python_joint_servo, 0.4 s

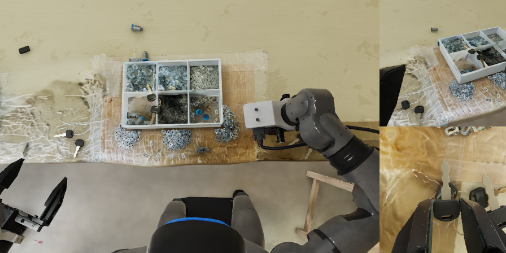R joints -82 -71 60 -7 26 37 77, 277 -141 35, -3 29 -96, 100 8 -1, 20. L joints 47 64 119 -22 -90 72 -40, 162 275 215, 89 -36 -27, -37 -93 3, 82. Camera 138 -1 690, 21 5 -98, 0 -100 -5
right.servo_j([-1.434, -1.248, 1.046, -0.130, 0.447, 0.644, 1.349])
right.gripper.move(0.020)
left.servo_j([0.814, 1.116, 2.073, -0.389, -1.569, 1.259, -0.705])
left.gripper.move(0.082)

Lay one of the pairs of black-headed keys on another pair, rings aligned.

right.servo_j([-1.435, -1.209, 1.084, -0.144, 0.460, 0.678, 1.294])
right.gripper.move(0.000)
